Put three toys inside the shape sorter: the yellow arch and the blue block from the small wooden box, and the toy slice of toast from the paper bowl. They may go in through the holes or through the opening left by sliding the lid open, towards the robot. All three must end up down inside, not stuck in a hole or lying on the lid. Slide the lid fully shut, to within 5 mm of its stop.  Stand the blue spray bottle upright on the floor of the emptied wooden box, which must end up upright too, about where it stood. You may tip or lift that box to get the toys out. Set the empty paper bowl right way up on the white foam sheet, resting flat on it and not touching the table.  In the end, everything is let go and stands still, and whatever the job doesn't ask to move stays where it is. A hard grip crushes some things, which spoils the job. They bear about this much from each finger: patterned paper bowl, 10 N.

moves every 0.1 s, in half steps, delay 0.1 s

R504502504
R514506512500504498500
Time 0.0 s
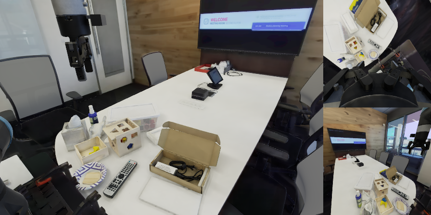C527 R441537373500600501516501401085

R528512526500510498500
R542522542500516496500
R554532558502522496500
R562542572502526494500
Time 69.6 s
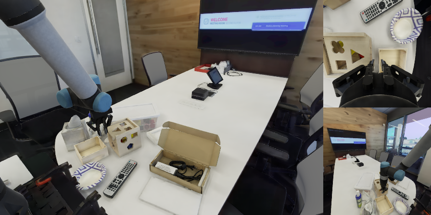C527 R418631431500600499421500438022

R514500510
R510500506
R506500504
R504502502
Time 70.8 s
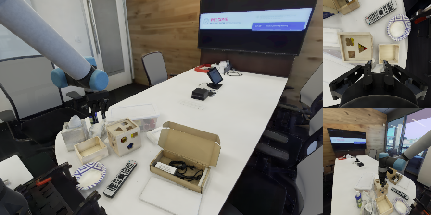C527 R415607436500600500421500439048

hold
hold
hold
hold
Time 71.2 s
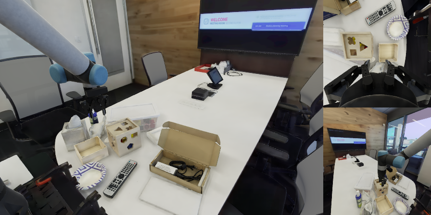C527 R414607436500600499421499439050

R496498516
R484498554
R462500602500496500500
R436504644500494500500
R412512662500492500500
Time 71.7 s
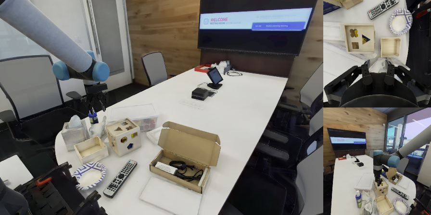C527 R409606452500600500422500437050

R392518662500494500500
R386522642500494500500
R396520612
R428518570498496500500
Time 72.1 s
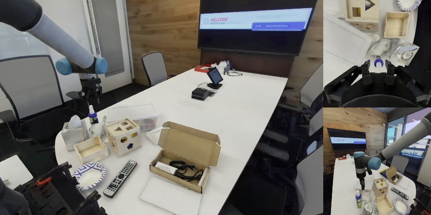C527 R389609479500600501425501434050

R466512528
R492508504
R500504498
hold
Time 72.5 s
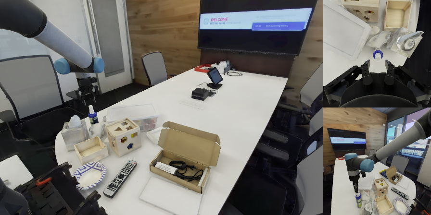C527 R385610483500600500425500434050

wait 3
R502514496
R502524494
R502528492
R502528494
R502532496
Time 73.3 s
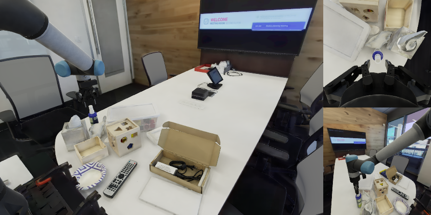C527 R385614482500600500425500433050

R502536498
R502536498
R502536496
R502536496
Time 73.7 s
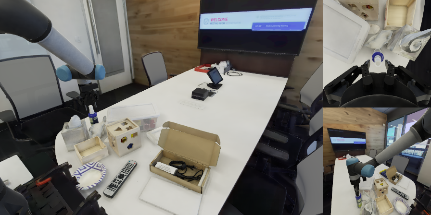C527 R385620483500600500425500433050

R502530496
R502524496
R502518496
R502514496
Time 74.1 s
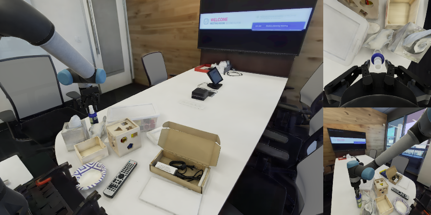C527 R385624482500600500425500433050

R502510498
R502506498
R502504498
R502502498500500500469
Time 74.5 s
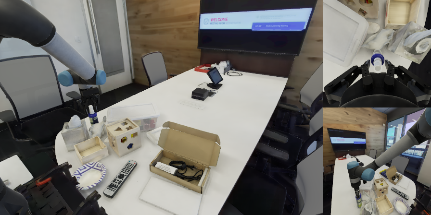C527 R385625482500600500425500433049

R502502498500500500469
R502502498500500500470
R502500498500500500485
R502500498500500500494
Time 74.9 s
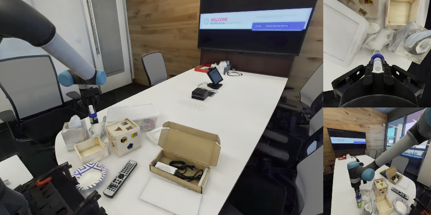C527 R385625482500600500425500433025

R500500498500500500494
R500500498500502500494
hold
hold
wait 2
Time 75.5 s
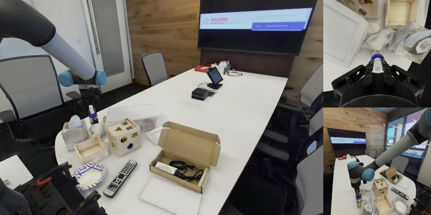C527 R385624482500600500425500434025

R500488498
R500476498
R500434498
R500398502
R502372504
R502370504
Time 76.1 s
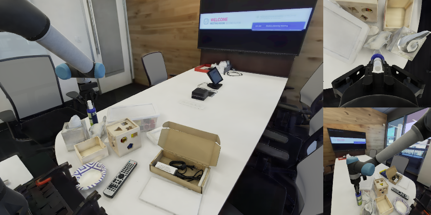C527 R385611482500600499425499434025

R502368504
R500368506
R500412506
R500456504
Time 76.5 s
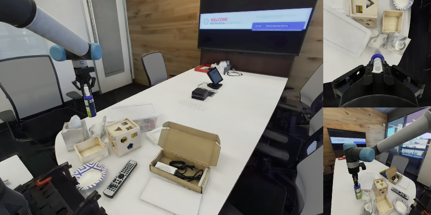C527 R385590482500600499425499434025

R500488502
R500490502
R500490502
R500490502
R500494502
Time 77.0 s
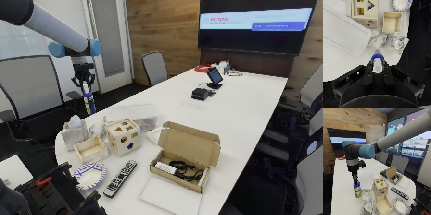C527 R385589482500600500425500434025

R500496502
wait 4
R504500492
R518502470
R536508438
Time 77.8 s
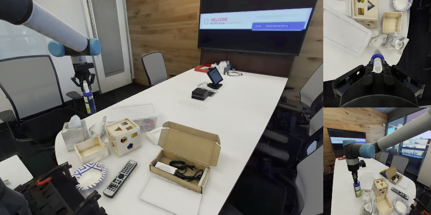C527 R386589480500600500425500434025

R550512404
R556518378
R556522356
R550528344
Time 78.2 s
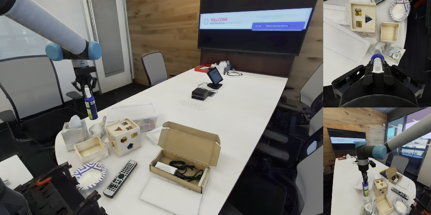C527 R396592460500600500425500434025

R538532340
R526532348
R516530366
R508526394
